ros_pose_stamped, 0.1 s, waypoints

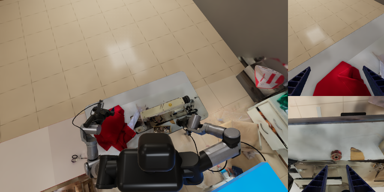R 344 -291 48, 25 9 -96, -35 94 0, 37. L 441 316 207, 79 -21 -57, -26 -97 1, 103. Camera 45 20 1340, 39 0 -92, -2 -100 -1
right_pose: {position: {x: 0.3442, y: -0.2911, z: 0.0484}, orientation: {x: -0.174, y: 0.975, z: 0.022, w: 0.132}}
right_gripper: {position: 0.0368}
left_pose: {position: {x: 0.4406, y: 0.3162, z: 0.2068}, orientation: {x: 0.880, y: -0.113, z: 0.457, w: 0.062}}
left_gripper: {position: 0.1034}

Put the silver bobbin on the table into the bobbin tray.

right_pose: {position: {x: 0.3506, y: -0.2906, z: 0.0198}, orientation: {x: -0.174, y: 0.976, z: 0.022, w: 0.130}}
right_gripper: {position: 0.0378}
